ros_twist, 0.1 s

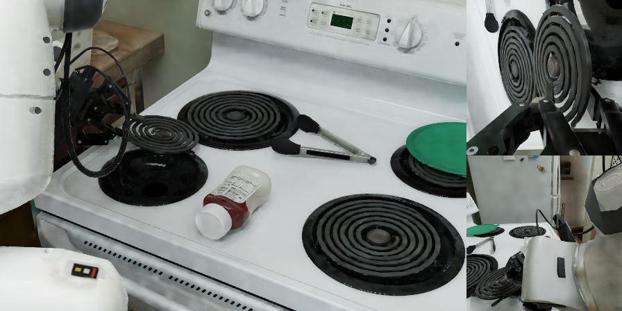R 647 83 39, 43 -72 -55, -29 47 -84, 36. Camera -429 -316 687, 83 16 -53, 19 -98 0

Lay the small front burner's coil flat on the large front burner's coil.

twist: {linear: {x: 0.000, y: 0.000, z: 0.000}, angular: {x: 0.00, y: 0.00, z: 0.00}}
gripper: {position: 0.036}
